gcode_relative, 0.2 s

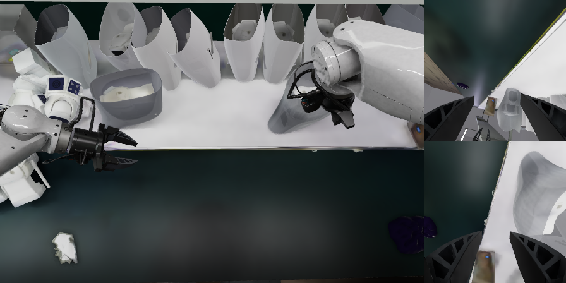R 488 -327 292, 9 -33 -94, 97 25 1, 35. L 417 215 187, 3 -80 -59, 95 21 -23, 68. Camera 149 -4 856, 41 -1 -91, 0 -100 1

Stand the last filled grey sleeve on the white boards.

T1 G91 G1 X-16.6 Y0.4 Z5.0 A0.0 B0.0 C0.0 S35.8
T2 G91 G1 X0.0 Y0.0 Z0.0 A0.0 B0.0 C0.0 S67.7
